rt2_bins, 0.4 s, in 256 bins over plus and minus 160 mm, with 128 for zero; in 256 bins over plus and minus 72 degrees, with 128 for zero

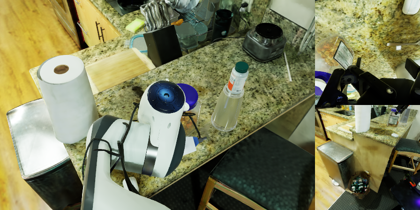R 586 -3 161, 38 12 -92, -29 96 0, 88. Camera 150 -5 825, 64 -4 -77, -7 -100 0

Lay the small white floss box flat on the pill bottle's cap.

0 100 139 107 129 124 128 0
